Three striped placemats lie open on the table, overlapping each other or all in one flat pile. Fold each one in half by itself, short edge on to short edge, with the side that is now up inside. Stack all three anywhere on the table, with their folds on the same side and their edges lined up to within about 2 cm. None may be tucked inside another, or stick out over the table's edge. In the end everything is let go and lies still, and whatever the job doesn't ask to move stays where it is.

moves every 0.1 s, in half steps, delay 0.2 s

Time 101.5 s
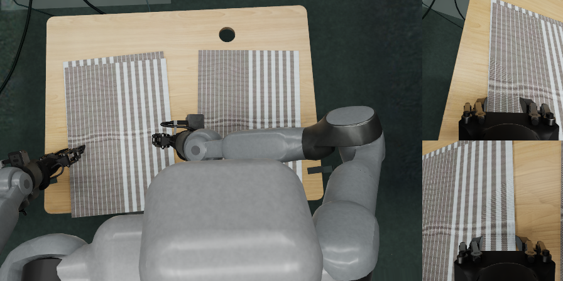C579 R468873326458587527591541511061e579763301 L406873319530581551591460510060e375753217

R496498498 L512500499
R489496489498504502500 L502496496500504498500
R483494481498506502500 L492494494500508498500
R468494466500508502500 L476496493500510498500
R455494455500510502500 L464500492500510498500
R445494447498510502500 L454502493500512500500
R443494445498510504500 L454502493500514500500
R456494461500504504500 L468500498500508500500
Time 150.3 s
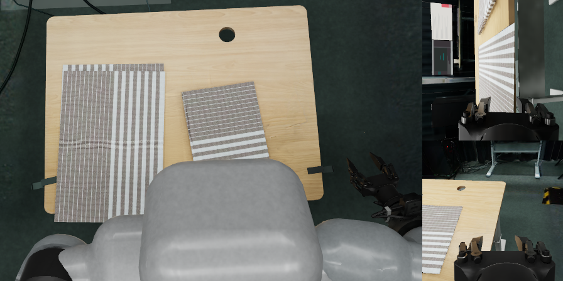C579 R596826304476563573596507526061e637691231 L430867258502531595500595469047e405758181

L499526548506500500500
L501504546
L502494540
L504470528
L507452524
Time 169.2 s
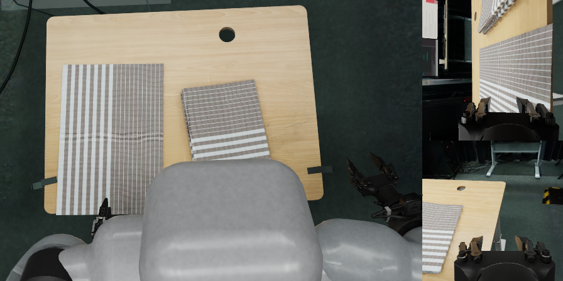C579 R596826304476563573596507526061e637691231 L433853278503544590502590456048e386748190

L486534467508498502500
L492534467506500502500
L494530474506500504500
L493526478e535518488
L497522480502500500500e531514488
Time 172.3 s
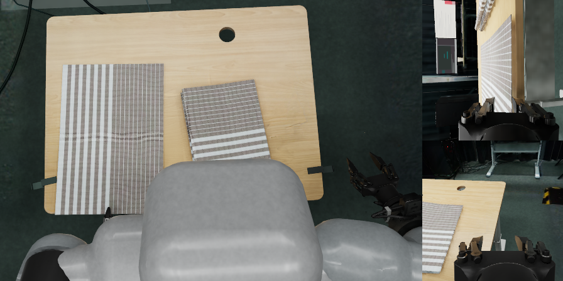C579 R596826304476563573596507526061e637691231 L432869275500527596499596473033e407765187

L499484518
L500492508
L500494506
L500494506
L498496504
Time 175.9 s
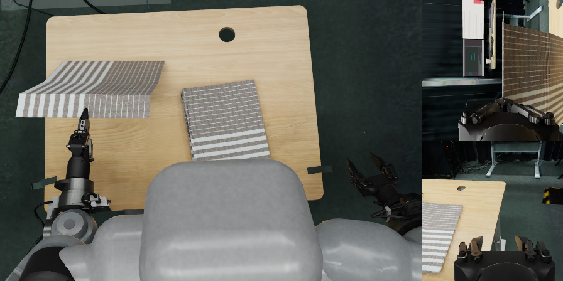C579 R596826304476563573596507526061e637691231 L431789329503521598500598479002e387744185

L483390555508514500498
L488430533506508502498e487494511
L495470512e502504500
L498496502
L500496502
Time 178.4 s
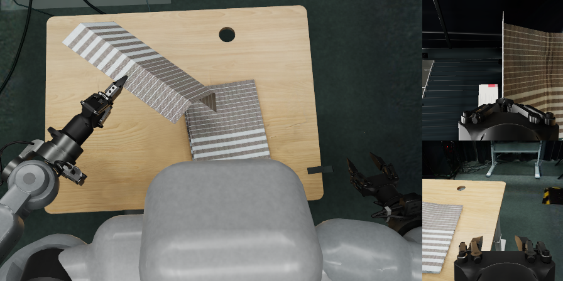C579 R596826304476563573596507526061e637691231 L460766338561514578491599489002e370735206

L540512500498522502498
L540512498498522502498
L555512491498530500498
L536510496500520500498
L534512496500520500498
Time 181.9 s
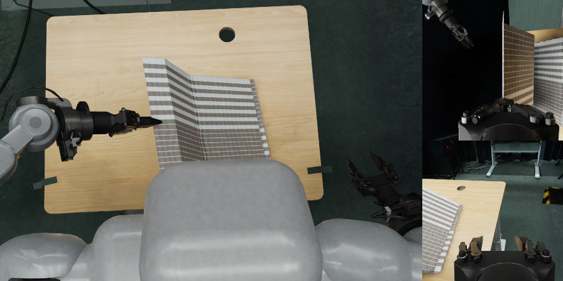C579 R596826304476563573596507526061e637691231 L475795320582556514445583491002e361728240

L472548500497498510498
L470564502497498510498
L466580500495498512498
L474554500496498508498
L478550499495498512498
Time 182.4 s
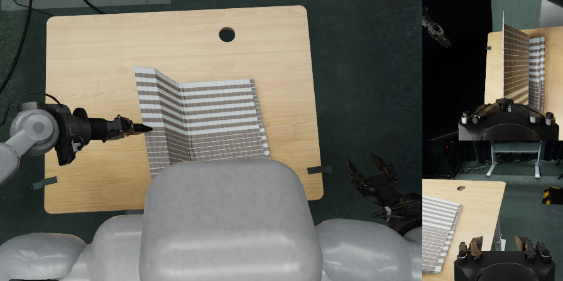C579 R596826304476563573596507526061e637691231 L468810318575565513435576490002e361728241

L478556499495498516498
L478556499495498516498
L482540503497498512498e501504514
L494520506495498522498e504508526
L504508506494498536498
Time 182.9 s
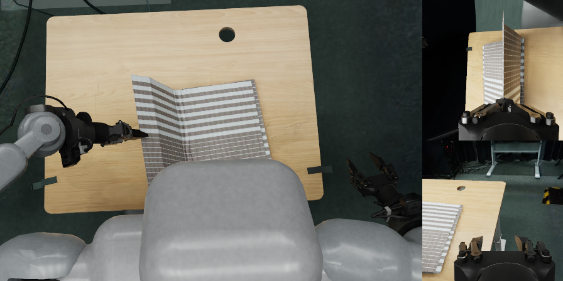C579 R596826304476563573596507526061e637691231 L464821317568573511428569488002e363733242

L538478506496500534498
L552468503494502534498
L536476502497502518498
L520488501
L496504498
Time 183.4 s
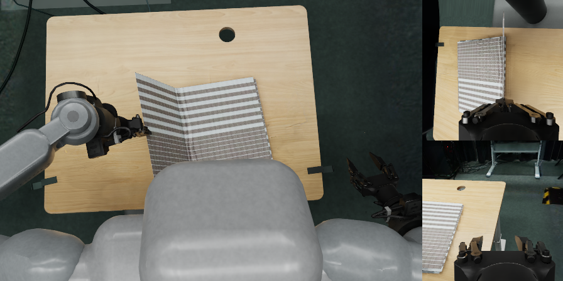C579 R596826304476563573596507526061e637691231 L467821319543590508412544483002e367741253

L498504498
L498504498
L498504498
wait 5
L526490506497500514540
L551478511494500526540
L571464514497504520540
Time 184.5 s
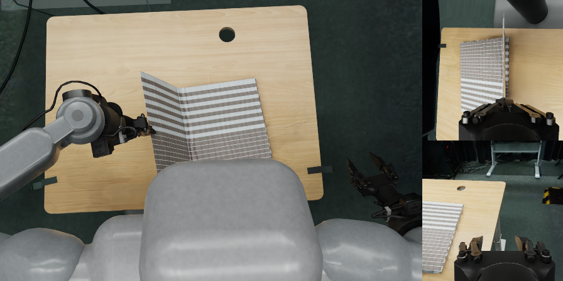C579 R596826304476563573596507526061e637691231 L468821319540591507410541482006e370743257

L569470514499504518520
L569480514499502518508
L575486516497500518500e582502611
L543492513497500512500e543474583
L539500518500500508500
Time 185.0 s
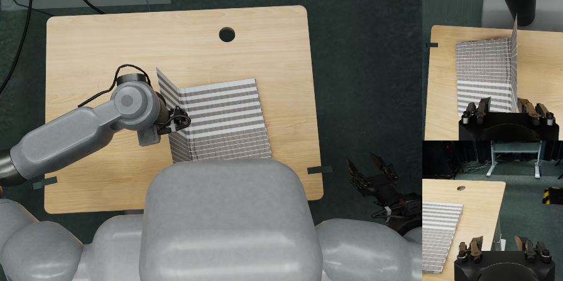C579 R596826304476563573596507526061e637691231 L485815321522597503404523482048e388755278

L553508517500498508500
L573508516500500508500e576488575
L543506515e541466560
L537512518
L551520517500500504500
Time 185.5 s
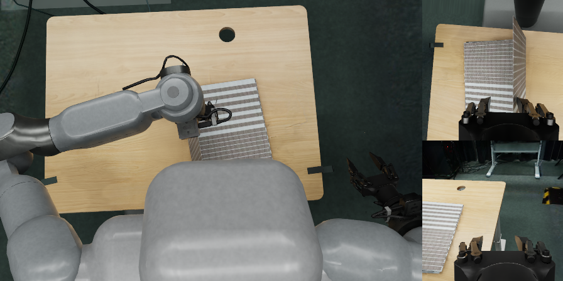C579 R596826304476563573596507526061e637691231 L499816323516599502403516482048e402752296

L569524516e569484550
L537516514e537464544
L525528517
L537544516
L547552511e547492523
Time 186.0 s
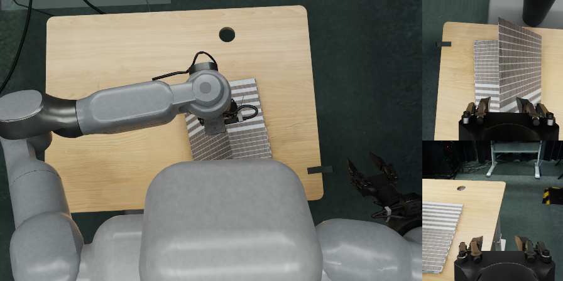C579 R596826304476563573596507526061e637691231 L511820326514599502403515482048e414748306

L543554511500498498500e541488522
L539554518502498498500
L527544514
L529548510500500496500
L535556512500500494500
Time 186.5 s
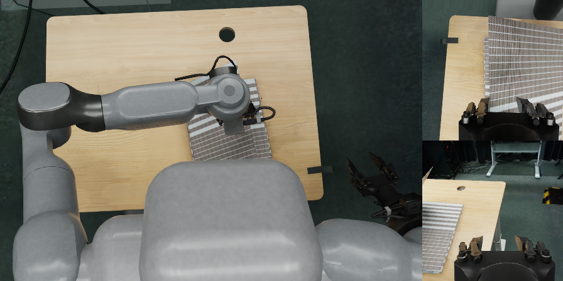C579 R596826304476563573596507526061e637691231 L522831328516599503403517482048e423748309

L526548506e526512500
L518550505500498498500e522512497
L518558509
L512570507500498498500
L510570505
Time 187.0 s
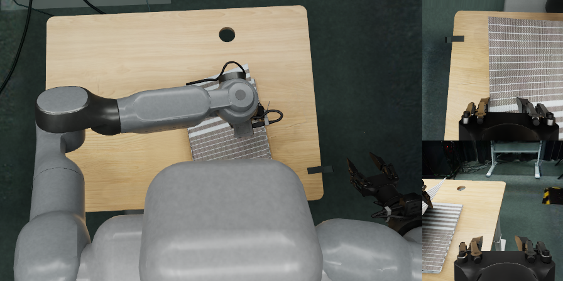C579 R596826304476563573596507526061e637691231 L530844330521598503404521482048e430753308

L514564507500498496500
L528554508503500490500e519534475
L527510510505500480500e481526475
L524468507504498470500
L502418504504498468500
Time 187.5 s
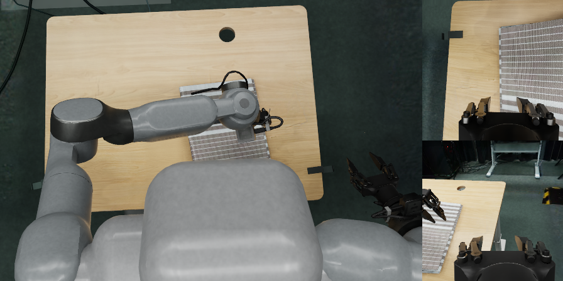C579 R596826304476563573596507526061e637691231 L536858331528596505405528483049e432759304

L486392491504500472500
L463388486506496472500
L445396481508492470500
L437428476505490476500
L447446473505490480500e412492435
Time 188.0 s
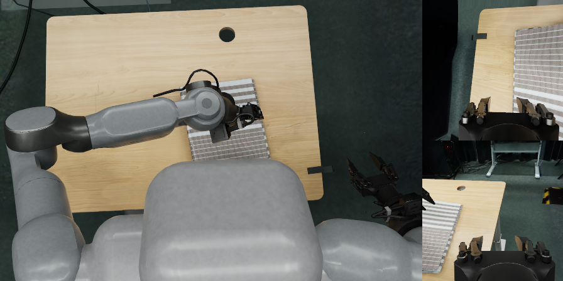C579 R596826304476563573596507526061e637691231 L532841332548587509415549481049e414757299

L449454475505488484500e422494433
L467468482503492490500
L469468484503492490500
L455464485505488488500
L437464480503484488500
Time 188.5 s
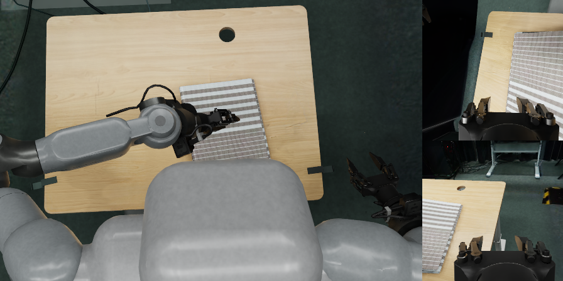C579 R596826304476563573596507526061e637691231 L516829327559579519425562475049e390753284

L469470482502492492500
L469470484502492492500
L455464483505488490500
L437464480505486490500
L467472484502492492500
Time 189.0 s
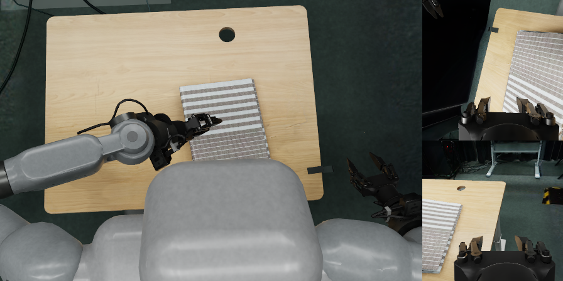C579 R596826304476563573596507526061e637691231 L503823325562573528433568469049e378748272

L467472486502492494500
L455464485504490492500
L439462480504486492500
L467472484502492494500e477472453
L467474484502492494500e479470453
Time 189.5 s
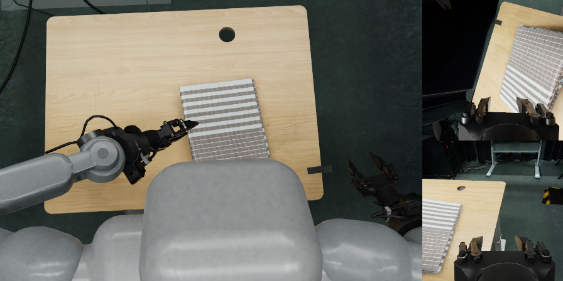C579 R596826304476563573596507526061e637691231 L491817322563569536440572465049e368739260

L453466485504488494500
L441468481504486496500
L469474484502492494500
L475480486500494496500
L473480486502494496500
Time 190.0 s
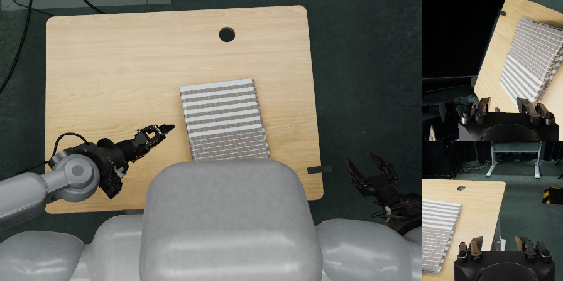C579 R596826304476563573596507526061e637691231 L477811318561565545448576461049e361726245

L475482488502494498500
L481486487500496498500
L489486489500496498500
L488490491
L494490492500498498500
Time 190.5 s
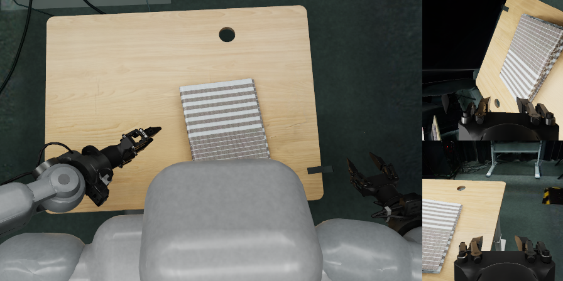C579 R596826304476563573596507526061e637691231 L470807316560563549451577460049e359718240

L492490494
L494490492500498496500
L494490494
L496494492
L502494496
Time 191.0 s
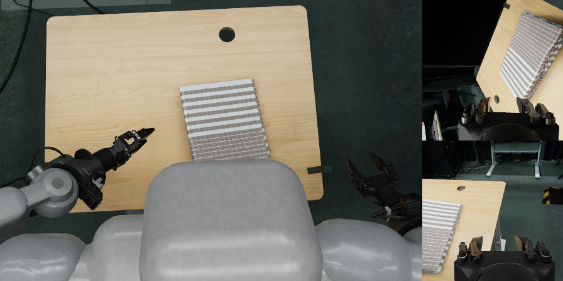C579 R596826304476563573596507526061e637691231 L466806315559562551453578459049e358713237

L506496496
L506496496
L506496496
L506496496
L506496498
L504498498
hold
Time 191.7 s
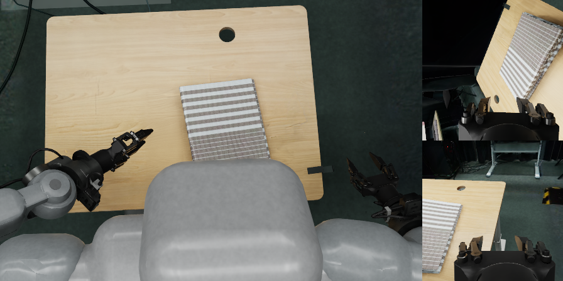C579 R596826304476563573596507526061e637691231 L466805314559562551454578459049e358712236

hold
hold
hold
hold
hold
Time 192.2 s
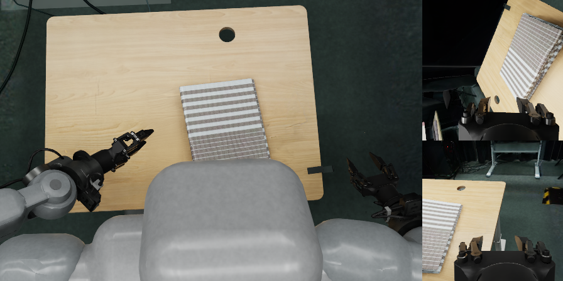C579 R596826304476563573596507526061e637691231 L466805314559562551454578459049e358712236

hold
hold
hold
hold
hold
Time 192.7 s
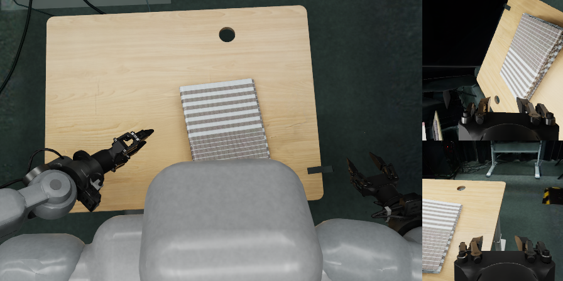C579 R596826304476563573596507526061e637691231 L466805314559562551454578459049e358712236

hold
hold
hold
hold
hold
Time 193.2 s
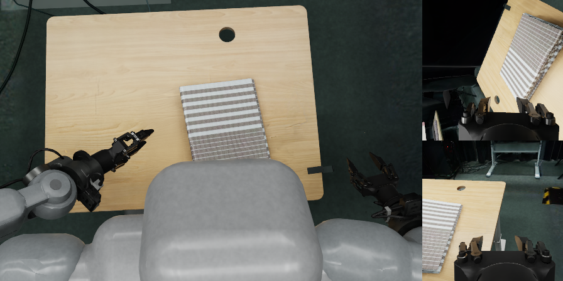C579 R596826304476563573596507526061e637691231 L466805314559562551454578459049e358712236

done
